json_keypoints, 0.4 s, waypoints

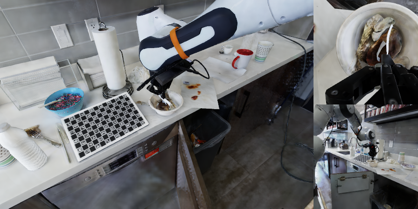R 668 212 81, 1 -13 -99, -11 98 -13, 2. Camera 178 514 530, 66 -36 -65, -52 -86 -5
{"arm": {"points": [667.1, 228.1, 200.0, 669.7, 201.2, 82.6, 667.3, 222.8, 79.7]}}

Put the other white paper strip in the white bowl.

{"arm": {"points": [671.9, 230.7, 184.0, 676.1, 188.1, 68.7, 670.4, 240.8, 61.4]}}
